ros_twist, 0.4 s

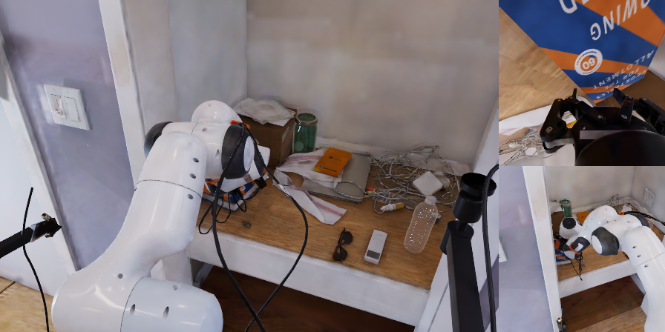R 814 175 37, 55 -1 -83, 49 81 32, 86. Camera -269 -311 889, 75 35 -56, 43 -90 0

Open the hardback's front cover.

twist: {linear: {x: 0.018, y: 0.053, z: -0.001}, angular: {x: 0.00, y: 0.00, z: 0.00}}
gripper: {position: 0.086}
